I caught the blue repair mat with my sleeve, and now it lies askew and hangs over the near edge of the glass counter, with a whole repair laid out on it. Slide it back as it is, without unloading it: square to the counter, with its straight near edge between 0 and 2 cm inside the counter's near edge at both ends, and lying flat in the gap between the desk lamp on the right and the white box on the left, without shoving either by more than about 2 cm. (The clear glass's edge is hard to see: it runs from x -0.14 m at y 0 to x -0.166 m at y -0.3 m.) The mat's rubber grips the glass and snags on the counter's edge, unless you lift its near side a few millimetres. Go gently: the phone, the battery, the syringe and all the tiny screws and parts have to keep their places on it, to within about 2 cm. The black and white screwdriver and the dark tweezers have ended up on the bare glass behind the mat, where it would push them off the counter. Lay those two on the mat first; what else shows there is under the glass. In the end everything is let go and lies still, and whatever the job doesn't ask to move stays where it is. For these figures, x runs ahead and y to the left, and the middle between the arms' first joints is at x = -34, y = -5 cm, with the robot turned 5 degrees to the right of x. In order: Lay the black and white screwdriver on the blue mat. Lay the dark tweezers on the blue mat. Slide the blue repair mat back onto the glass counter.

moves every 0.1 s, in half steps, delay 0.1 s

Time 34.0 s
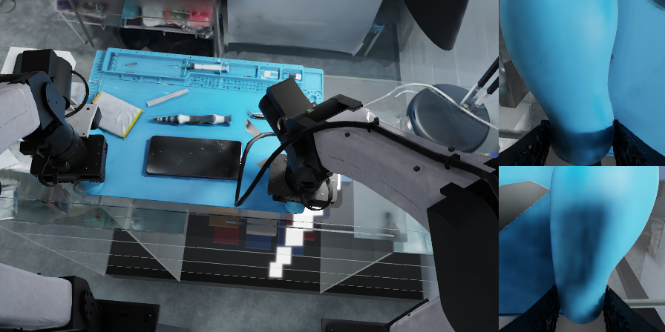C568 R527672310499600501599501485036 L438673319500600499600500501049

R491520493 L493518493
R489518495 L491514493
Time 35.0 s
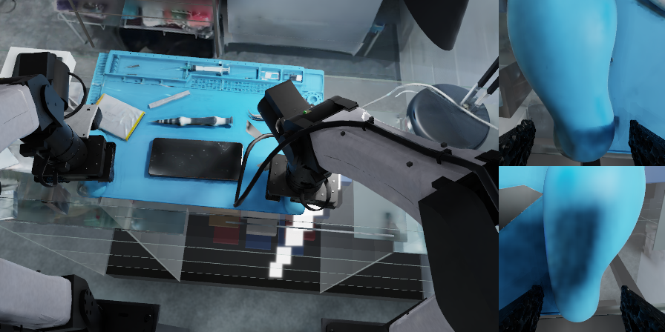C568 R528674311503600501599498484063 L438675320503600501600497500074

R485436490507488509500 L494444487505498505500
R486414486519476510500 L494422485515494506500
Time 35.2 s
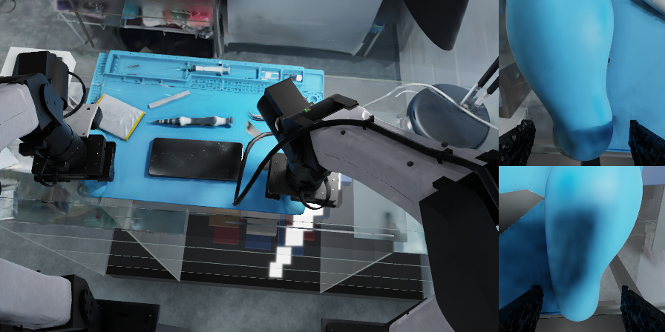C568 R528673312503600502599497484064 L438674320503600501600497500074

R487394479534462512500 L495398478533492508500
R488392469542450511500 L496390470543490508500
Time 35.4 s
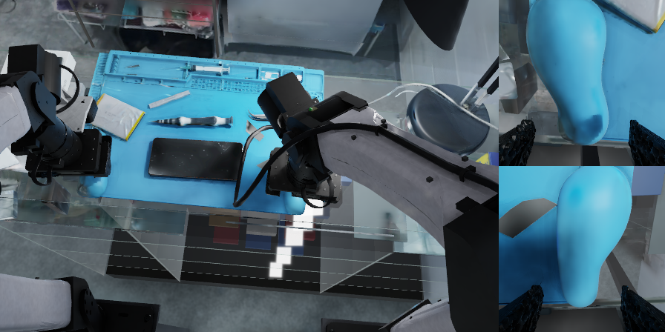C568 R527666313501599511599501487064 L438667322502599510600498500074

R495404458543444508500 L498396456547486508500
R495412458545440506500 L497408446545484504500
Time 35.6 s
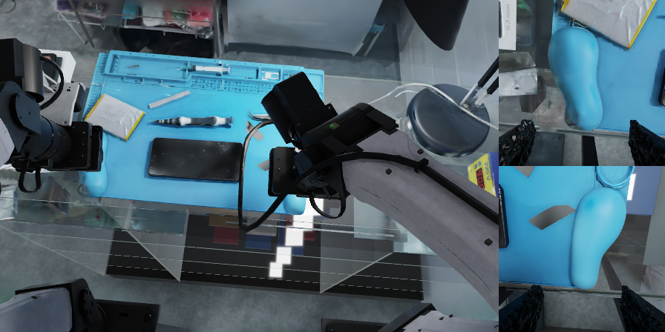C568 R527656312496597524600504498064 L438656322500596528600500500074

R491416465547440504500 L497428448539484503500
R488416469547440504500 L496440454534484502500
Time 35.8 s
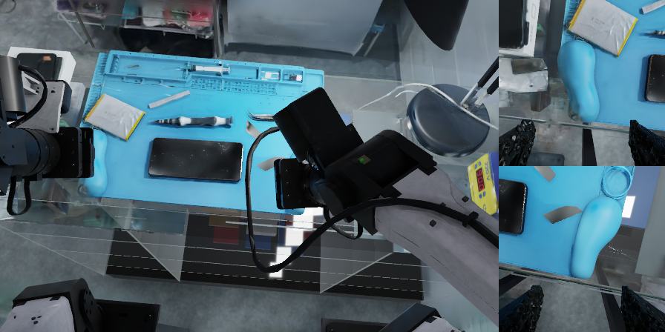C568 R528649309492593536599504511064 L438647320499590543600501501074

R485432478539448503500 L497462464524486499500
R484446482533456504500 L498476470516486498500
